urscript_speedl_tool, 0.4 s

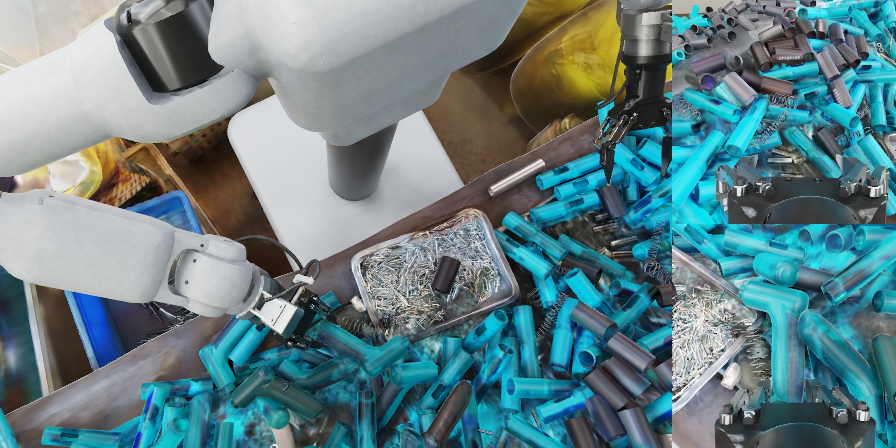R -10 935 -34, 50 82 -28, -49 0 -87, 35. L 465 819 210, 14 56 -81, -98 -3 -19, 88. Camera 973, 0 99 16, 100 0 0

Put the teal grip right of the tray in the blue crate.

speedl(in_tool([0.009, -0.008, -0.023, 0.15, 0.01, -0.25]), a=5) # right
rq_move(255) # right
speedl(in_tool([0.000, 0.000, 0.000, 0.00, 0.00, 0.00]), a=5) # left
rq_move(0) # left
